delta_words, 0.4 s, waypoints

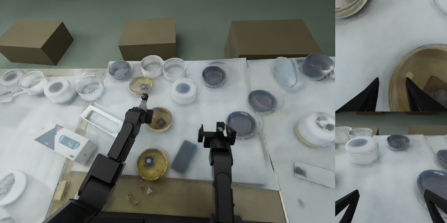R 160 663 307, 6 35 93, 100 -2 -6, 99. L -157 752 432, 14 83 54, 96 1 -26, 41. Camera 786, -6 86 51, 100 7 0

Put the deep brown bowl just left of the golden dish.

L down 1 near 1 tipaway 0 close 29
